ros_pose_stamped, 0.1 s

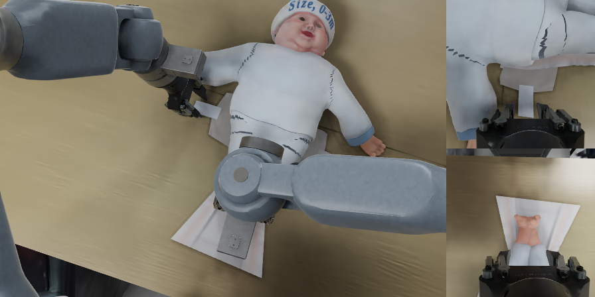R 276 24 92, -1 -1 -100, -1 100 -1, 59. L 458 165 18, 0 -34 -94, -100 -2 1, 37. Camera 175 31 1090, 20 6 -98, 30 -95 0
right_pose: {position: {x: 0.2757, y: 0.0244, z: 0.0923}, orientation: {x: 0.007, y: -1.000, z: 0.004, w: 0.007}}
right_gripper: {position: 0.0586}
left_pose: {position: {x: 0.4576, y: 0.1652, z: 0.0181}, orientation: {x: 0.706, y: -0.688, z: 0.120, w: 0.121}}
left_gripper: {position: 0.0367}

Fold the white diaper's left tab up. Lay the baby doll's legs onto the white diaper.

right_pose: {position: {x: 0.3109, y: 0.0270, z: 0.1164}, orientation: {x: -0.002, y: -1.000, z: -0.001, w: 0.002}}
right_gripper: {position: 0.0337}
left_pose: {position: {x: 0.4582, y: 0.1693, z: 0.0171}, orientation: {x: 0.699, y: -0.680, z: 0.158, w: 0.157}}
left_gripper: {position: 0.0375}
